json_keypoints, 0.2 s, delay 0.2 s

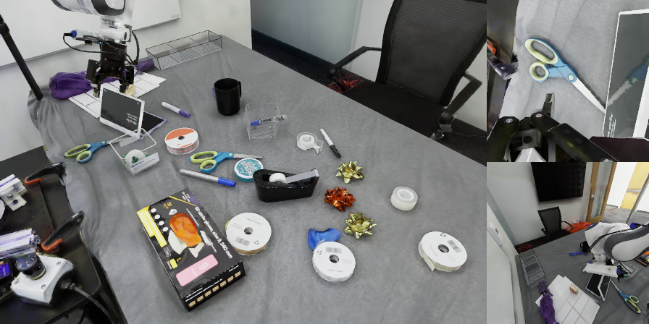R 408 233 120, -45 -18 -87, 81 31 -49, 87. Camera 265 -724 608, 40 62 -67, 81 -58 -5
{"arm": {"points": [462.4, 255.1, 224.8, 364.5, 216.2, 146.2, 451.6, 249.9, 93.9]}}

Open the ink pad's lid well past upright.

{"arm": {"points": [372.7, 221.8, 235.6, 289.5, 191.0, 138.6, 385.1, 226.3, 104.8]}}
